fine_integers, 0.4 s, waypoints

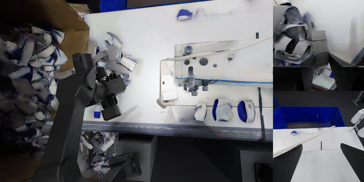R 357 -230 311, 78 1 -63, 0 -100 -2, 86. L 258 318 53, 5 2 -100, -92 -39 -6, 25. Camera 188 111 588, 16 19 -97, 3 -98 -18
35686,-23044,31111,-28196,132,-13507,8600,25834,31757,5301,-25745,17120,-494,2515

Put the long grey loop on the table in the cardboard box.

35663,-22991,31095,-28183,126,-13498,8600,25937,31935,10114,-25761,17025,-522,2143
